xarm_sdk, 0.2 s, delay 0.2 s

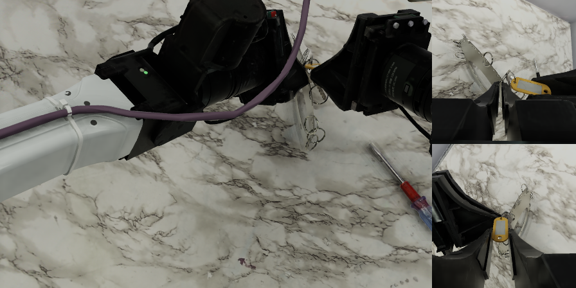R 491 -6 183, 47 74 -48, 66 -66 -37, 20. L 495 30 144, 77 -41 -49, -6 -81 58, 2. Camera 134 -4 755, 36 14 -92, 37 -93 0
right.set_servo_cartesian([490.8, -5.7, 182.9, -142.4, -52.6, 13.4])
right.set_gripper_position(206)
left.set_servo_cartesian([494.8, 30.2, 143.8, 130.2, -40.4, 33.5])
left.set_gripper_position(21)

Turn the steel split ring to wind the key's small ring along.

right.set_servo_cartesian([492.9, 0.6, 195.0, -140.4, -53.4, 13.3])
right.set_gripper_position(0)
left.set_servo_cartesian([506.6, 43.5, 142.5, 130.0, -42.3, 36.6])
left.set_gripper_position(0)
